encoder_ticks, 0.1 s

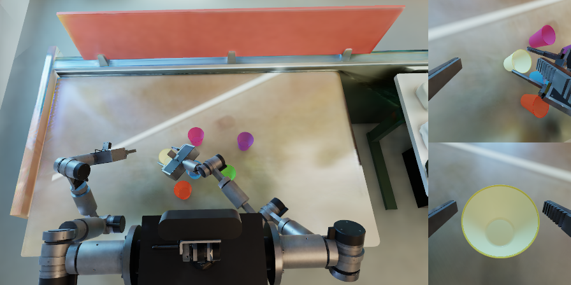R joints 129 -116 -119 -41 14 41 -19, 446 174 92, 47 57 -68, 77 -64 0, 92. L joints -101 -92 90 -138 -22 119 -20, 410 324 241, 44 -37 -82, -3 -92 40, 82. Camera -23 -19 1367, 38 -2 -92, -3 -100 1
3516,725,700,1582,2206,2515,1832,92,894,996,3076,482,1796,3400,1818,82

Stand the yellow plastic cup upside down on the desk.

3522,724,698,1610,2214,2491,1826,88,894,996,3076,482,1796,3400,1818,80
